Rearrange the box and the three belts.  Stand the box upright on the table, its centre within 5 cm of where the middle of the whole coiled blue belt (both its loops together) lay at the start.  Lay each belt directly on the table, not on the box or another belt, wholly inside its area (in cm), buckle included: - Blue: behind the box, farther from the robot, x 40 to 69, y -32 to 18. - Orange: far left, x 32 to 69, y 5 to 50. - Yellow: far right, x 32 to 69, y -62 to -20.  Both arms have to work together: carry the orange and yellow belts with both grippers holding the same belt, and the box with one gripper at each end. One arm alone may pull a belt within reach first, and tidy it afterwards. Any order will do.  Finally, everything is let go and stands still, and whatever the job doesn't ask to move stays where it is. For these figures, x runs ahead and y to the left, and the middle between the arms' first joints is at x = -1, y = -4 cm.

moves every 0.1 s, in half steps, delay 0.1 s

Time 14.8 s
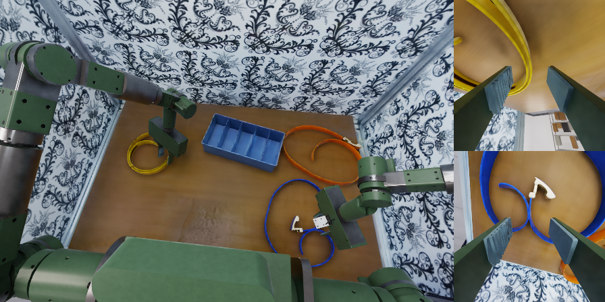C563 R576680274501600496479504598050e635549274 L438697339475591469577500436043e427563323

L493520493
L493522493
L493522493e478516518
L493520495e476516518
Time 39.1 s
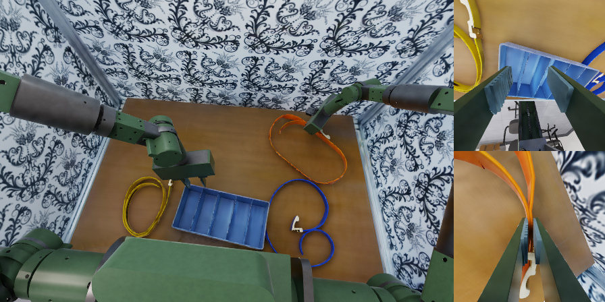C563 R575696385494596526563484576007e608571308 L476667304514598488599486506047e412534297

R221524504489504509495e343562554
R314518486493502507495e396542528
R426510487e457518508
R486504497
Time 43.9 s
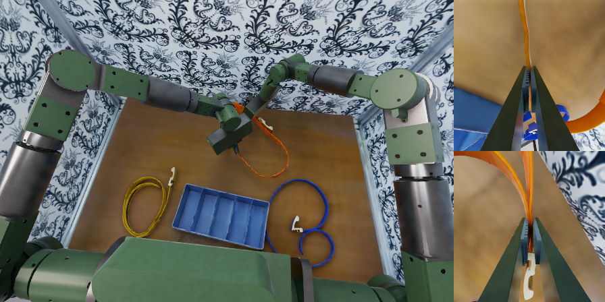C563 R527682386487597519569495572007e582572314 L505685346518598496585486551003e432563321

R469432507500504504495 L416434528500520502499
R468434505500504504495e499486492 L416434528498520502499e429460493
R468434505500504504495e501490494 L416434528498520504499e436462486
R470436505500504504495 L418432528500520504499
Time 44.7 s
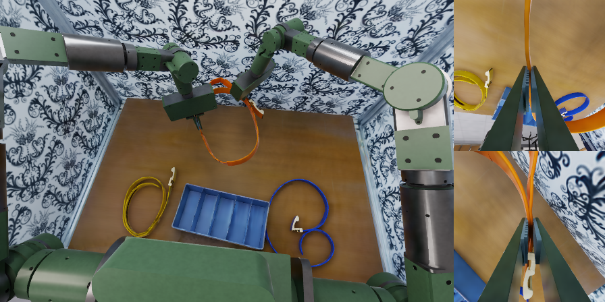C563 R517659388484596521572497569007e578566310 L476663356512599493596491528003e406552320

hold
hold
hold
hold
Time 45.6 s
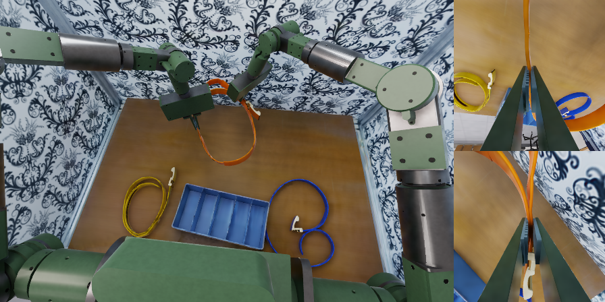C563 R513661388483596521574498567006e576567311 L472663357511599492596491526003e404552320

R478508500502502500495e495514509 L473506509e497492492
R478506500502502502495e497514508 L473506509500504500499e499490492
R480504500 L475502509500504502499
R482506500500502500495 L477502506
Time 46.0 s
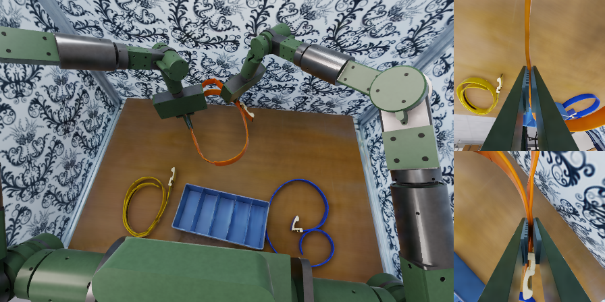C563 R509662388483596523575498566006e574569312 L466665359510599492597492522003e402552320

R478508500500504500495 L473504507500504502499
R478508500 L473504509
R478508498502502502495 L473506509500504500499
R478506498 L473506509500506502499
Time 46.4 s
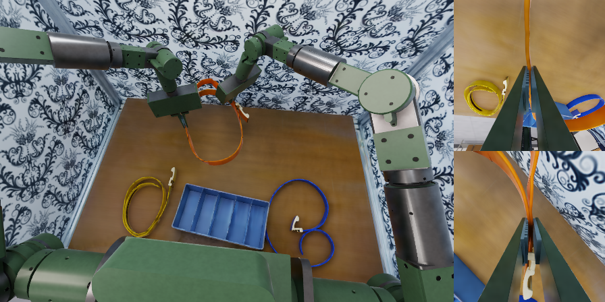C563 R504664388482595524576498565006e571571312 L461665360509599492598493519003e400552320

R478506500500502502495 L473504509e499494494
R478506500500504502495 L473504509500504502499e499492492
R480508500 L475504509
R480508500502502502495e497516506 L477504508500504500499
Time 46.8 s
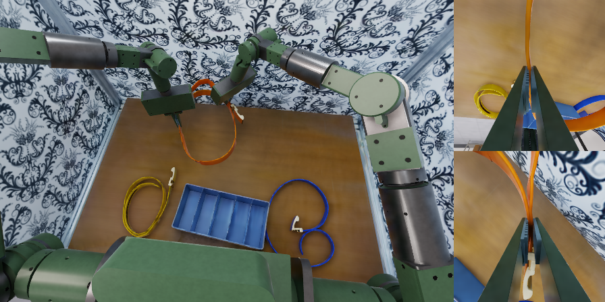C563 R500665388482595524578499563006e568572312 L455667362507599492599495516003e398552320

R480506500e497516508 L475504509500506502499
R480506500500502502495 L473504509
R480508500 L473506509500504502499
R478508500502502500495 L473506509500504502499e495494494
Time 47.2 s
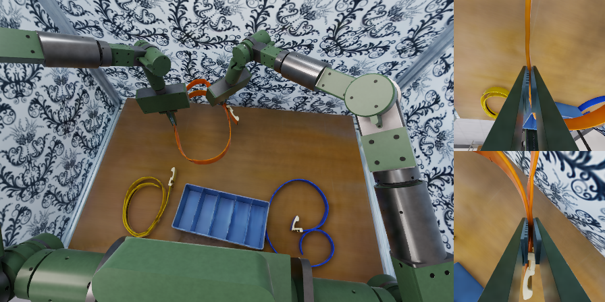C563 R496666388481595525579499562006e566574313 L450667364506600492599495513003e395552320

R478508500502504502495 L473504507500504500499e497492494
R478506500 L473504507500504500499
R480506500 L477504508500504502499
R480508500500502500495e493518507 L475504509500504502499
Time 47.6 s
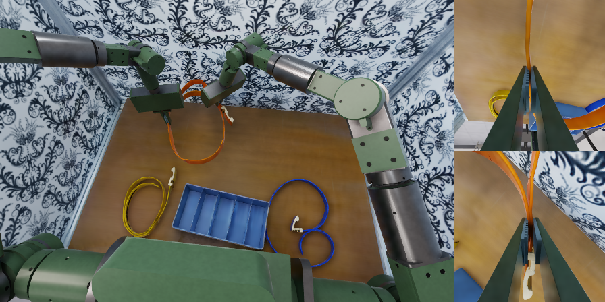C563 R491668388481594527580499560006e563576313 L444669365505600492599496510003e393552320

R480508500502504502495e495518507 L473504509500504502499
R478508500 L473506509500504502499
R478508500 L473506507502504502499
R478508500500502502495 L473506507500504502499e496496496
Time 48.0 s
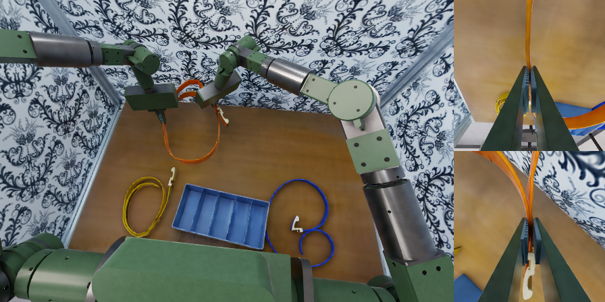C563 R486669388481594528581499559006e561579314 L439670367503600492600497506003e391553320

R480508500 L473504509500504500499
R478508500502504502495 L473504509500504502499
R480506500 L475504509
R482506500e492520505 L475506509500504502499
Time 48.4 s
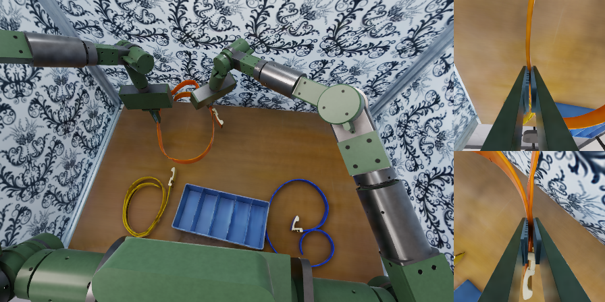C563 R482671388480593529582500557006e557581314 L433671368502600492600499503003e389553320

R480508500500502500495e493524507 L473506507
R476510500500504502495 L473506507500504500499
R478510500 L473506509500506502499e500498498
R478508498502502502495 L473506509e504496498
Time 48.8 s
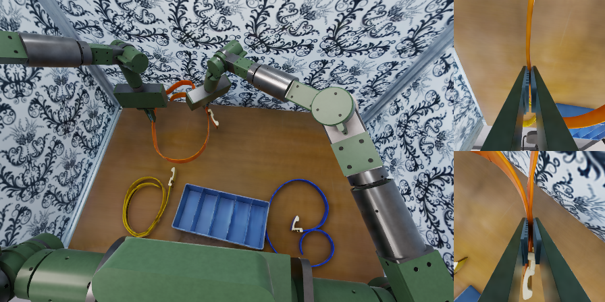C563 R478673388480593530583500555006e555585315 L427672371500600492600500499003e386554320

R478508500 L475506509500504502499
R480508500500502502495 L475506509
R482508500 L475506507500504500499
R480508500502502500495 L475506507500504502499
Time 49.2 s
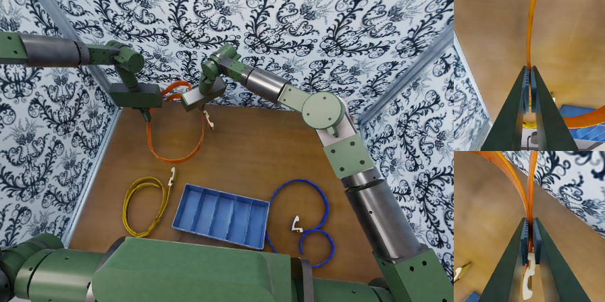C563 R473674388479593531584501554006e551588315 L422673372499600492600500497003e386554320

R480510500502504500495e490524505 L473508509500504502499e498500500
R480512498e495528507 L475508509500504502499
R480512500500502502495 L475506507500504502499
R480512500500502502495 L473506507
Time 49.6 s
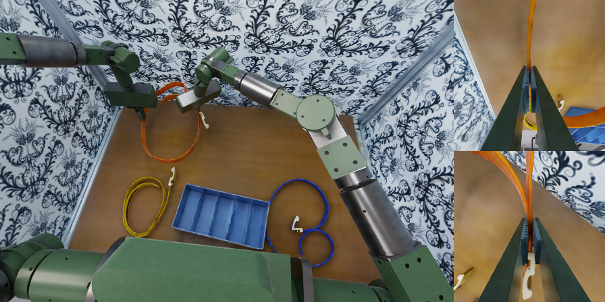C563 R469676388479592532585501552006e548592315 L417675374498600493600502493003e384555321

R478510500502502502495 L473508509500504502499
R480510500502504502495 L473508509500506502499
R482510500 L477508506
R484512500 L477510506500502502499
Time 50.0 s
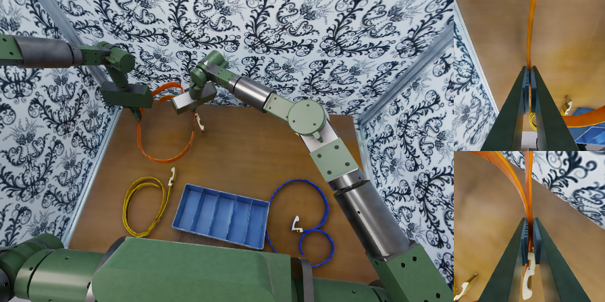C563 R465678388479592533587502550006e545595314 L411676375497600493599503490003e382556321

R484516500500502502495 L475512509500504502499e502500502
R484516500 L475512509500506502499e502500502
R484516500502502502495 L475510507
R484516500 L475512507500504500499
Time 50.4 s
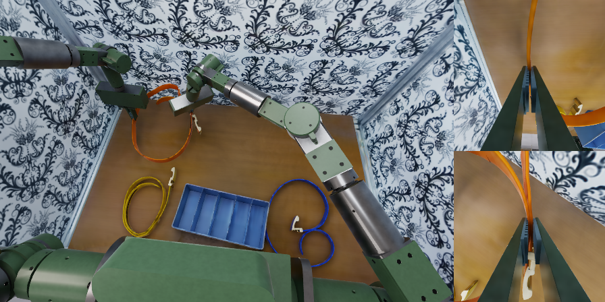C563 R462681388478591535587502549006e543601315 L406679377495600493599504487003e381557322

R484518500500504502495 L475512507500504502499
R484518500 L475512509500504502499
R484516500 L477512508500504502499
R490518499500502502495 L480516506500504502499e506504503
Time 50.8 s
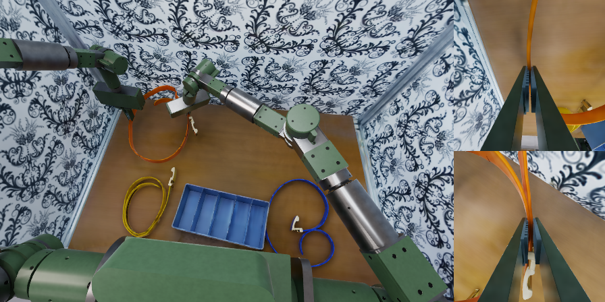C563 R458684388478591535588502548006e542608315 L401681379494600494599505484003e379559323

R492522499502504502495 L484520504500504500499e511504505
R494522501 L484522504500504500499
R492522499500502502495 L482524506500504502499
R494524499 L484524506500504502499
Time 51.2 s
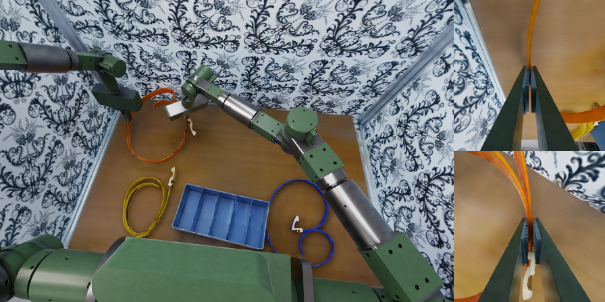C563 R457689388478590537589503546006e542613315 L398686380493600494598506481003e380560324

R494522501502504502495 L484524504500504502499
R494522501 L482524504500506502499
R494518499 L486520503
R496520498500502502495 L492522503500504502499e515508509
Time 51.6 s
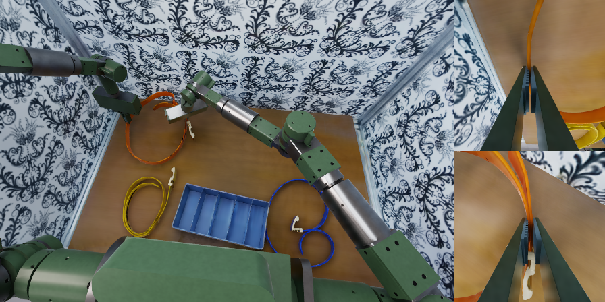C563 R456693388478590538590503544006e541618315 L395690380492600495597507477003e380563326

R498522500 L496526502e519508510
R498524500500504502495 L498528500500504502499
R500522500 L496530500
R500522500502502500495 L496530500500504502499
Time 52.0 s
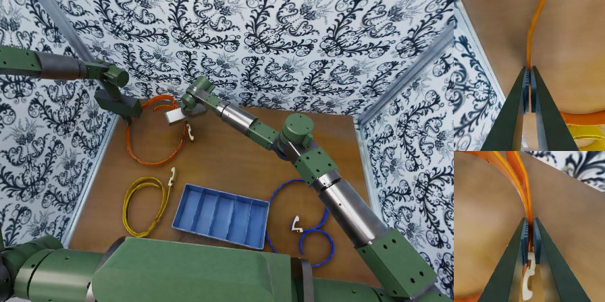C563 R455697388477589539591505542006e541621315 L394696381490599495597508475003e382566328

R498524500502502502495 L496528500500506502499
R498524500 L496528500
R500522500500502500495 L498526500500504502499e519510508
R502512500500502500525 L498514500500502502529e519504504
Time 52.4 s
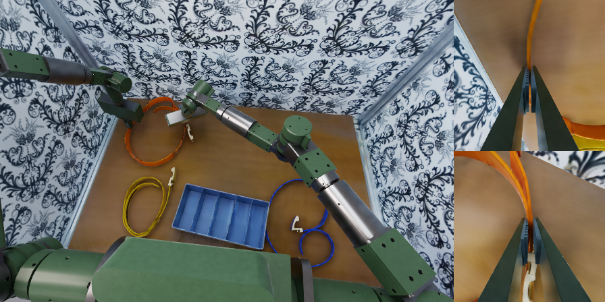C563 R454700389477588541591505541007e541623315 L392702381488599495595510472003e383568330

R502504498500502500524 L500502500500500500529
R500500498500500500513 L500500500500500500516
hold
hold
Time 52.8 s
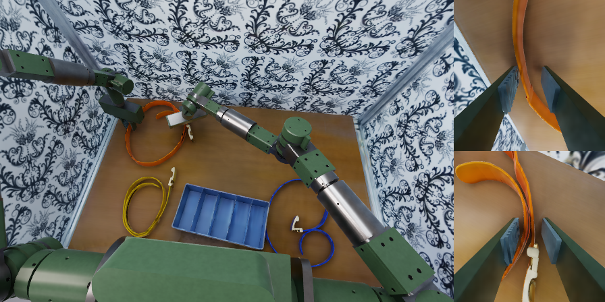C563 R454702389477588541592506540030e542624315 L392702381488599496595510471031e385568330

hold
R510460481500500500520 L506452501500500500520
R522418462500500500520 L511406505500500500520
R530398461502500500506 L515386509502502500506
